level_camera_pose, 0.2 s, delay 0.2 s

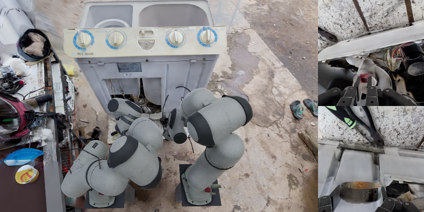R 83 1144 556, -9 73 68, -99 0 -14, 65. L -153 1120 619, 21 87 44, -96 9 28, 13. Camera 1361, 0 87 49, 100 0 0
R521786389491573568401500486065 L462780405521587544404509528013

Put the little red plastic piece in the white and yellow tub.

R521786389491573568401500486025 L452779392527592527406521526000
